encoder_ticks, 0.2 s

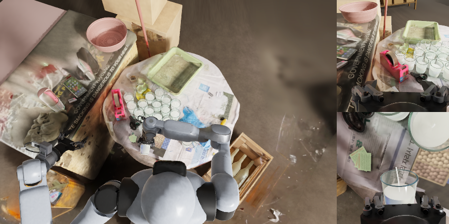R joints 0 83 -57 89 159 -10 77, 319 148 33, -14 16 -98, -1 -99 -16, 63. L joints 133 -52 -112 -123 -52 35 49, 303 455 312, 76 -29 -58, -37 -93 -1, 90. Camera -41 9 1347, 43 0 -91, 4 -100 2
2049,2989,1399,3063,3860,1932,2925,63,3562,1461,773,651,1457,2443,2606,90

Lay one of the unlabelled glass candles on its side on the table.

2048,2988,1397,3061,3858,1929,2923,50,3562,1461,773,651,1457,2443,2606,90
